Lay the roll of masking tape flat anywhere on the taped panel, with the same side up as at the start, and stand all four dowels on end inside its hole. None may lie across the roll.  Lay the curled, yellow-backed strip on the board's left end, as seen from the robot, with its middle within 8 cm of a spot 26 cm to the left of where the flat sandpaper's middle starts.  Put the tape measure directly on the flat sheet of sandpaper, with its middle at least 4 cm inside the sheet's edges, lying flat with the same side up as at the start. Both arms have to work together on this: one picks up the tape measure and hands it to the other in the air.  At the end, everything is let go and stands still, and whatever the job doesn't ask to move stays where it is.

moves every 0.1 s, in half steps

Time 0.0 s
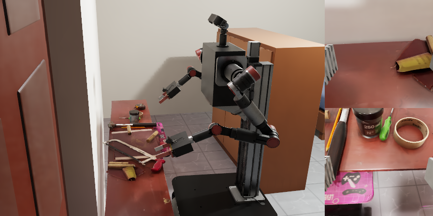C520 R496683802424565495491498600070e615660827 L495678595407535489490502599071e634667610

R493506507e492506499
R473518527502506498500e471520493
R448536553505512494500e441538487
R424546568505516491500e413548482
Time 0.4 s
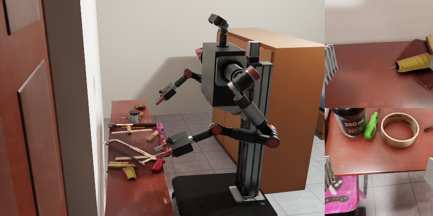C520 R488690810427568501497495600070e607664825 L495678595407535489490502599071e634667610

R411550575503518488500e392548478
R401546573501516488500e380542476
R405544562498514486500e376532474
R405532544493512487500e372520474
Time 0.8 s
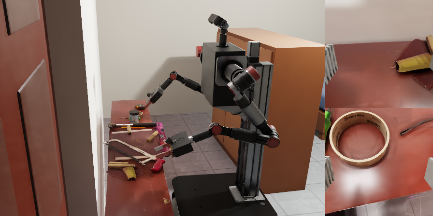C520 R468701826436576510508494599070e582672821 L495678595407535489490502599071e634667610

R413524526491510487500e380508476
R426514512491506487500e394500480
R443504502491502491500e419494483
R466498498494500495500e455496489
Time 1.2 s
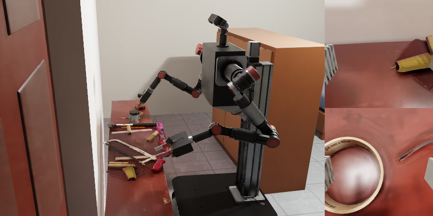C520 R455704829443582508512499599070e562673817 L495678595407535489490502599071e634667610

R486498496e483498494
R496498496
R498498496
R498498496
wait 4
L496506502498500498500e494502499
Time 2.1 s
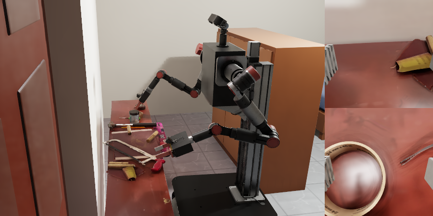C520 R454704829444582508512499599070e560673816 L495678595407536489489502599071e633667610

L488522503495502493500e480510498
L473540507491506487500e460520496
L460558512488510481500e438528493
L452568517485514474500e419530491
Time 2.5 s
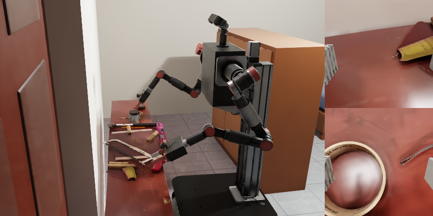C520 R454704829444582508512499599070e560673816 L489689597412547491496512599071e624671608

L443572522481518470500e402530491
L441572526478522465500e386526489
L438564529476528463500e377518486
L440552530476534463500e369508485
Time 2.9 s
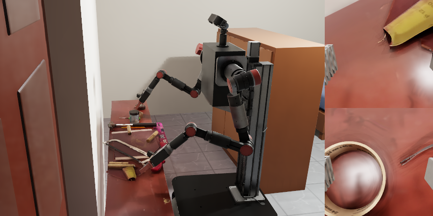C520 R454704829444582508512499599070e560673816 L478705603427568497521527594071e600676606

L444538530476538463500e365496487
L455526527476542461500e365484487
L463506522476544461500e369474487
L470488517478544465500e375464488
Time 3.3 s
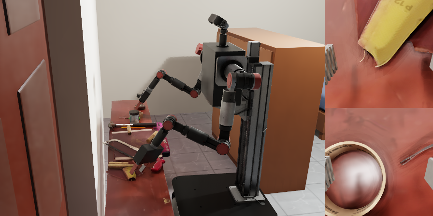C520 R454704829444582508512499599070e560673816 L469710608450587502558531575071e572672603

L481476512481544468500e391458488
L489466507483540470500e403454489
L494460503487534474500e419454491
L496462500490528481500e436460495
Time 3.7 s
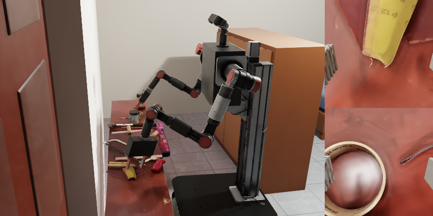C520 R454704829444582508512499599070e560673816 L468704609471596503583523551071e553663601

L498468498494522485500e454468497
L500482498497512492500e474482497
L500492500e490494499
hold
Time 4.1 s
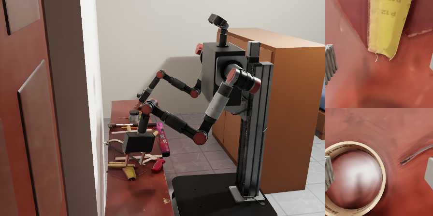C520 R454704829444582508512499599070e560673816 L467700609476597503588520544071e547659600

hold
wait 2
L496504502500502498500e494496501
L489512505503504492500e480486502
L485520510508508485500e468474502
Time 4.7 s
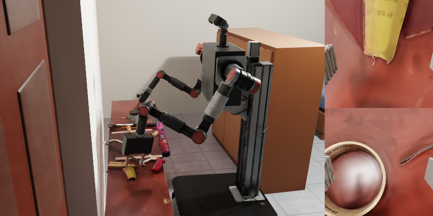C520 R454704829444582508512499599070e560673816 L467703610482598505590514542071e545657601

L482520514512510483500e457464503
L484514518514508485500e459462503
L488512517512506485500e466466502
L493506511509504491500e475476503
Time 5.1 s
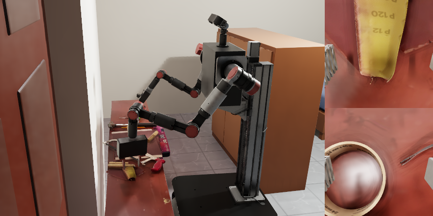C520 R454704829444582508512499599070e560673816 L464706613493599515593501537071e537650601

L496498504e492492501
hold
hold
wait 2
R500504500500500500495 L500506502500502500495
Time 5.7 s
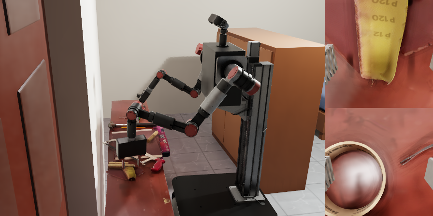C520 R454704829443582508512499599069e560673816 L464706614494598516593500537070e537650602

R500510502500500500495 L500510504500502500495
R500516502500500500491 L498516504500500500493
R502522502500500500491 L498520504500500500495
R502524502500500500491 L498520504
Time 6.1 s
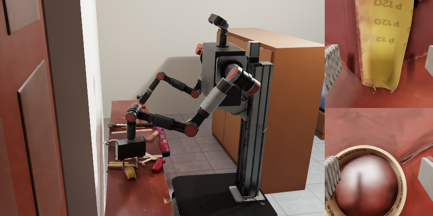C520 R454708829443582508512499599059e561673816 L463709614493598517593500536063e537650602

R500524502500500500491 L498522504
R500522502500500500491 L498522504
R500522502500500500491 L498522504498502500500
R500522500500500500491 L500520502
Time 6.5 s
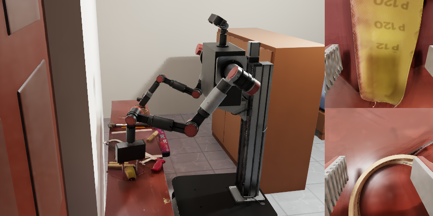C520 R454713830443582508512499599047e563673816 L462714615494598516593500536063e537650603

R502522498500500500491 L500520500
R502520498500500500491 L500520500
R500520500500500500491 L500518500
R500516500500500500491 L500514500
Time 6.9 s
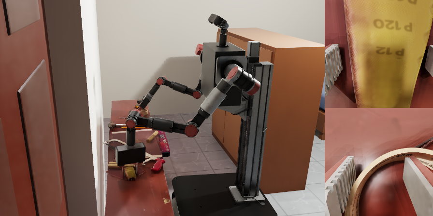C520 R454717830443582508512499599035e564674815 L462718615494599516593500536063e537650603

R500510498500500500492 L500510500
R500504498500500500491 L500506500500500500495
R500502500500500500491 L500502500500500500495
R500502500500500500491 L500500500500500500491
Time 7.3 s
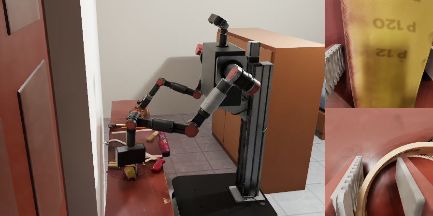C520 R454718830443582508512499599023e565674815 L462719615494599516593500536058e537650603

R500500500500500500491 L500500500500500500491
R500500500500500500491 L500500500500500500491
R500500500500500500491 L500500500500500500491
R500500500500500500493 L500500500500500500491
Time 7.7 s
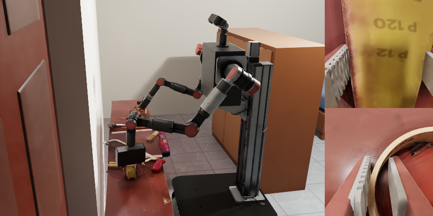C520 R454718830443582508512499599012e565674815 L462719615494599516593500536046e537650603

R500500500500500500494 L500500500500500500491
R500500500500500500495 L500500500500500500491
R500500500500500500495 L500500500500500500491
R500500500500500500495 L500500500500500500495
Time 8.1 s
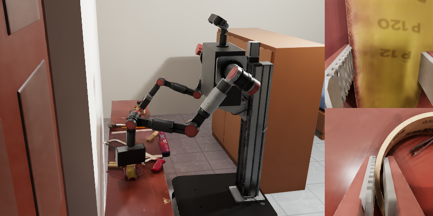C520 R454718830443582508512499599006e565674815 L462719615494599516593500536042e537650603

R500500500500500500495 L500500500500500500495
R500500500500500500495 L500500500500500500495
R500500500500500500506 L500500500500500500506
R500490500 L500494500
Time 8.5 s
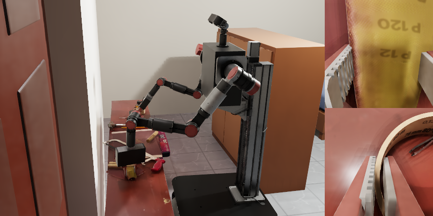C520 R454718829443582508512499599006e565674815 L462719615494599516593500535042e537650603

R500482500 L500488500
R500476500 L500484500
R500472500 L500482500
R498472500 L500482500
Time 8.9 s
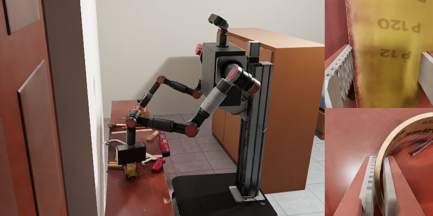C520 R455714828444582507511499599006e564674815 L463716615494599516594500535042e537650603

R498472500 L500480500
R500472500 L500480500
R500474502 L500480500
R500472502 L500480500
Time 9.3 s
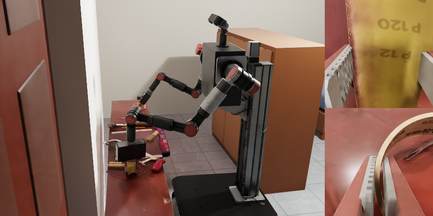C520 R454708829444582507511499599006e562673816 L463712616494599516594500535042e536650603

R500472500 L500480500
R500472500 L500482500
R500472500 L500482500
R498474500 L500484500
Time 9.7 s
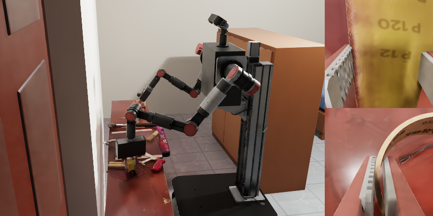C520 R454702828444582507511499599006e559672817 L463708616494599516594500535042e536649603

R498478500 L498484502
R500488502 L500490500
hold
hold
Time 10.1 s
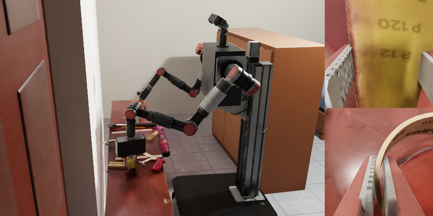C520 R454699829444582507511499599006e557672817 L463706616494599516594500535042e535649603

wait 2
R498492478496492500500e492498497
R495468423490472497500e473494493
R499436367486450498500e451490488
R511418346486436500500e443486486
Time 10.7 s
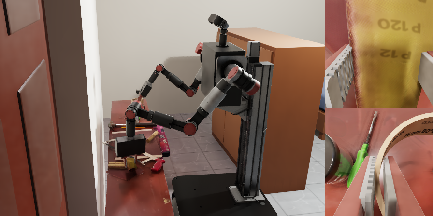C520 R455690810446583486485507599006e552671816 L463706616494599516594500535042e535649603

R521422364488438501500e445484486
R518446415494458503500e463488490
R508476467498482502500e486496496
R503496494
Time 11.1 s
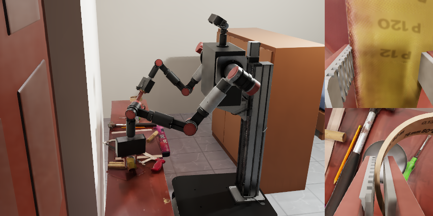C520 R457680794450581469460510591006e544668814 L463706616494599516594500535042e535649603

hold
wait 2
R497502488500496500500e498500496
R495508457500482500500e491498489
R491516415500464500500e480496482
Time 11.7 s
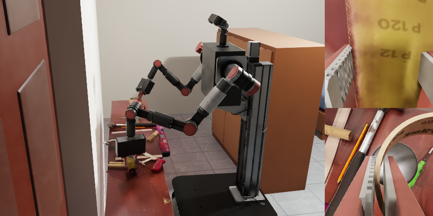C520 R457682788454582465452510587006e543668812 L463706616494599516594500535042e535649603

R493522381500450502500e473492475
R500528355500440502500e467490468
R510532340500432502500e460486461
R519532333500426504500e456480459
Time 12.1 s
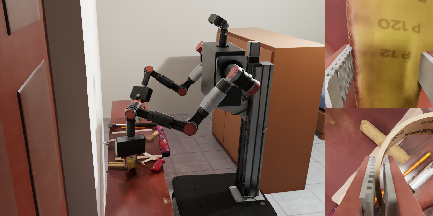C520 R458689756475581447416509554006e535665805 L463706616494599516594500535042e535649603

R530534342499428506500e456478459
R538534355501430506500e458476459
R542536374501434506500e458474461
R542538398501442506500e466474466
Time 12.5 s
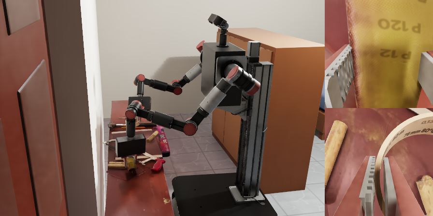C520 R466697727500581441400504505006e527660797 L463706616494599516594500535042e535649603

R537538422503452506500e471476471
R528530445503462506500e477480475
R520524466502472504500e482484482
R510512481502486502500e489490489
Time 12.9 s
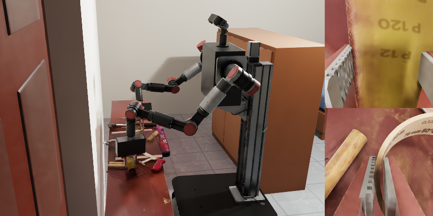C520 R472703716512582445402500479006e522657792 L463706616494599516594500535042e535649603

R503504492e494496495
hold
hold
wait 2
L499508470e498494484
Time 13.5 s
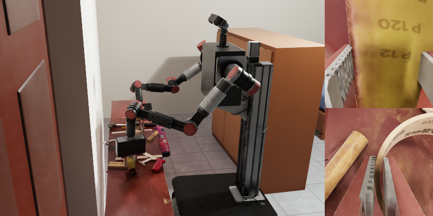C520 R472704715512583445402500478006e521656792 L463706615494599516594500535042e536648600

L501522387498500498500e501482440
L508528304496498496500e503464398
L521518263498492498500e511452381
L527500274500488504500e518450389
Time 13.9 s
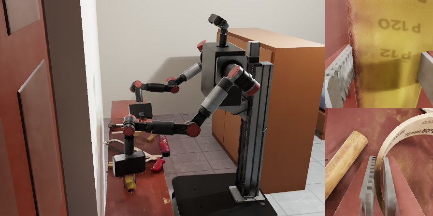C520 R472704715512583445402500478006e521656792 L466711574495599515593499537042e537641583

L525494348500490504500e518466428
L513496441e507484473
L503498490
hold
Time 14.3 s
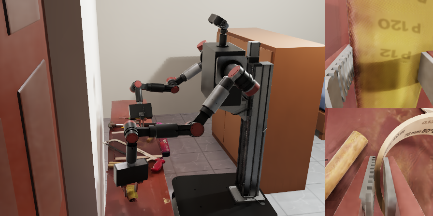C520 R472704715512583445402500478006e521656792 L468710560493599514591501540042e539638575

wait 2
R500506500500500500507 L500506500
R500512500 L500510500
R502520502 L500514500
R502524502 L500518500
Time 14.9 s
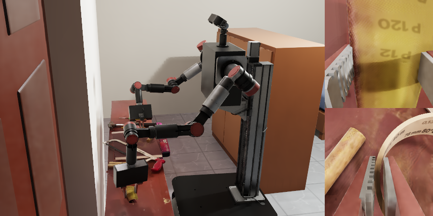C520 R471706715512583445402500478006e522656792 L468712560493599514591501541042e539638575

R502526500 L500520502
R502526500502500500500 L500520502
R502526502 L500520500
R500526500 L500520500
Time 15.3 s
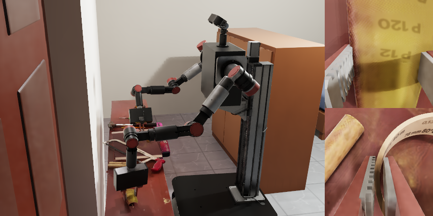C520 R472712715512583445402500478006e523657792 L468716561493599514591501541042e538638576

R500524500 L498518500
R502522500 L496516502
R502516500 L498512502
R500510500 L498506500
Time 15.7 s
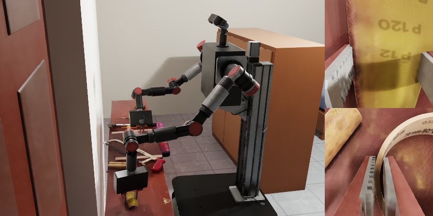C520 R472716715512583445403500478006e524658791 L468720561493599514591501541042e538638577

R500506500502500500522 L500504500500500500525
R500502500502500500522 L500500500500500500525
R500500500500498500514 L500500500500500500516
hold
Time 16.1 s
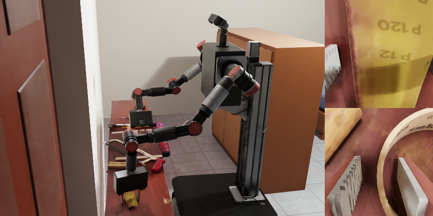C520 R472717716512583446403500478027e524658791 L467720561493599514591501541066e537637577

hold
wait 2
R500496500 L500494500
R500490500 L500490500
R500482500 L500484500
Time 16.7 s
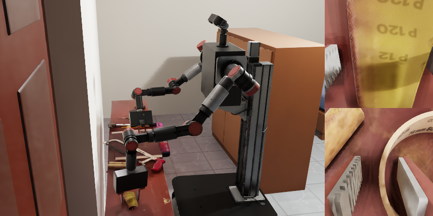C520 R472715715513583446403500477027e523658791 L467718561493599515592501540066e537637577

R500478500 L500478500
R500476500 L500476500
R500476500 L500476498
R500476500 L500476498
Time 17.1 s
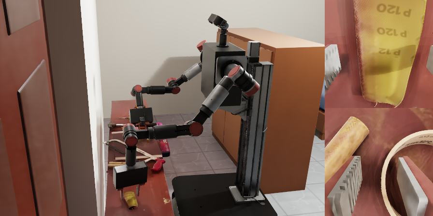C520 R473710715513583446403500476027e523657791 L467713562493599515592501540066e538637576

R498476500 L500476500
R498474500 L500476500
R500474502 L500476500
R500482502 L500482500
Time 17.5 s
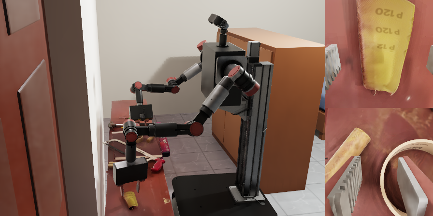C520 R473705715513583446403500476027e522656791 L468709562493599515592500540066e538637575

R500488500 L500488500
R500494500 L500494500
R500498500
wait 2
R498502500506500501500e494494495
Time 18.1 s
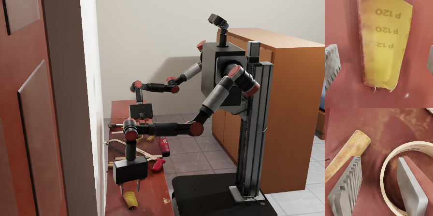C520 R472704715513584447403500477027e520655791 L468708561494599515592500540066e538637575

R494510503520498502500e479480486
R483516512537498508500e464464476
R465512528553500516500e455448469
R444502548560504525500e452438464
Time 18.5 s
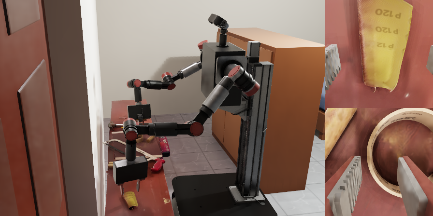C520 R467707720505597475403499478027e513647786 L468708561494599515592500540066e538637575

R422484564561508531500e456434465
R414466569555510534500e461434467
R423458562543512533500e470446477
R447466538526508521500e482464484
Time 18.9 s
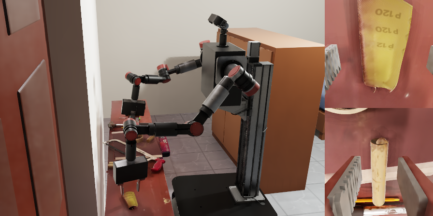C520 R450700734482598512403484483027e506636781 L468708561494599515592500540066e538637575

R480486514509502507500e493484491
R496496500
hold
hold
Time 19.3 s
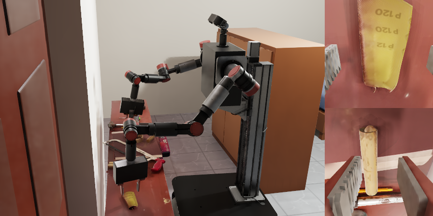C520 R449699735480597515403482483027e506634779 L468708561494599515592500540066e538637575

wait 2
R502506502500500500507
R502510502500500500507
R500518502
R500524502e515520490
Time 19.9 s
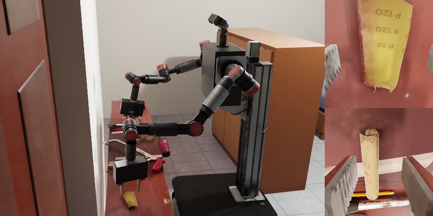C520 R449701735480597514403482483034e507636779 L468708561494599515592500540066e538637575

R502526504e519524488
R502528504
R502528502
R502526502
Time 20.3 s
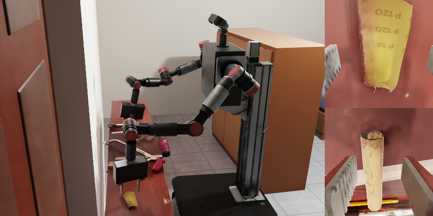C520 R449707736480597514403482484034e510639778 L468708561494599515592500540066e538637575

R502526502
R500526502e515516490
R500524502e517516488
R502524502
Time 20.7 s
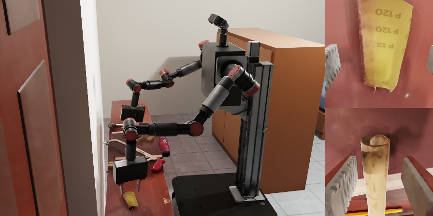C520 R449713736480597515403482483034e512642777 L468708561494599515592500540066e538637575

R502524500
R500522500
R500516500
R500512500
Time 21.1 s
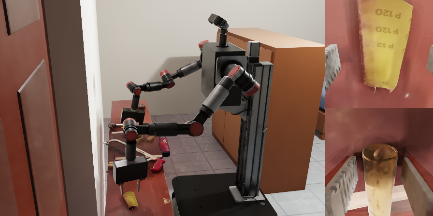C520 R449717736480597514403482484034e513643776 L468708561494599515592500540066e538637575

R500506500500500500490
R500502500500500500490e507506493
R500500500500500500481e507504493
R502502500500500500483
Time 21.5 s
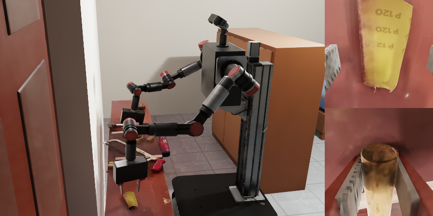C520 R449717736480597515403482483022e514644775 L468708561494599515592500540066e538637575

R500500500500500500485
R500500500500500500490
R500500500500500500490
R500492500500500500490
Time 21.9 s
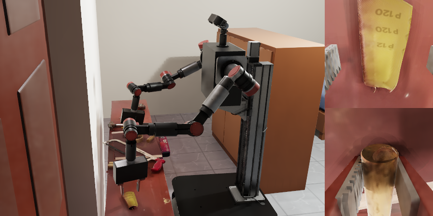C520 R449717736480597515403482483022e514644775 L468708561493599515592500540066e538637575

R500482500
R500476500
R500474500
R500472502
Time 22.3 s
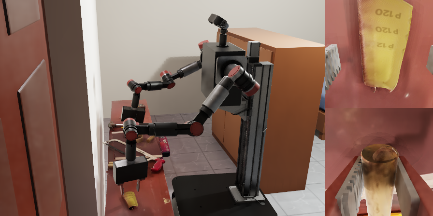C520 R450712736480597515403483482022e513643776 L468708561493599515592500540066e538637575

R500472500
R498472500e503498490
R500472500e505500489
R502474500
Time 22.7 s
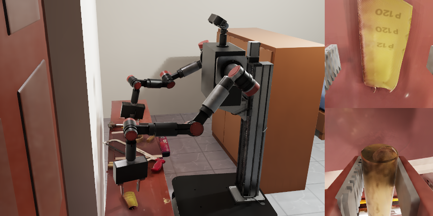C520 R449706736480597515403482483022e513642775 L468708561493599515592500540066e538637575

R500474500
R498474500
R498476500
R500488500
